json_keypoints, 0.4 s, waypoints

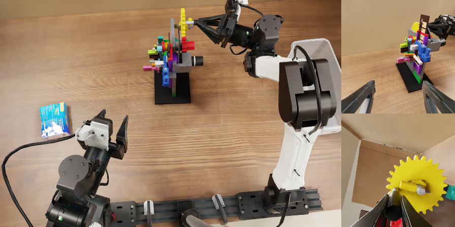R 498 -81 228, 38 92 9, 24 -1 -97, 15. L 217 170 243, 93 -34 -14, -34 -94 0, 57. Camera -41 47 891, 37 -2 -93, -8 -100 -1
{"right": {"points": [453.0, -191.7, 217.8, 493.8, -80.9, 245.3, 502.3, -81.1, 211.2]}, "left": {"points": [104.7, 210.7, 259.5, 203.6, 134.3, 243.2, 229.6, 206.6, 243.1]}}

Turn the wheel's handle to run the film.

{"right": {"points": [471.6, -195.2, 218.7, 515.7, -85.8, 245.0, 523.4, -86.0, 216.4]}, "left": {"points": [104.0, 210.8, 260.4, 202.8, 134.1, 243.9, 229.0, 207.1, 243.7]}}
